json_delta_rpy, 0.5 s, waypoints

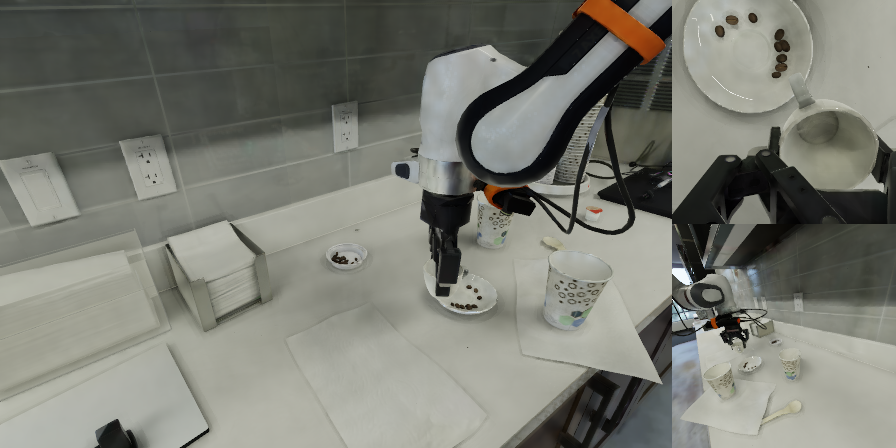R 478 105 90, -1 -1 -100, -67 74 0, 63. Camera 221 532 456, 68 -56 -47, -66 -75 -5

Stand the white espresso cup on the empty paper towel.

{"arm": {"position": {"x": 13.3, "y": 130.3, "z": -11.4}, "rotation": {"roll": 0.2, "pitch": -0.5, "yaw": 0.2}, "grip": 0.26}}
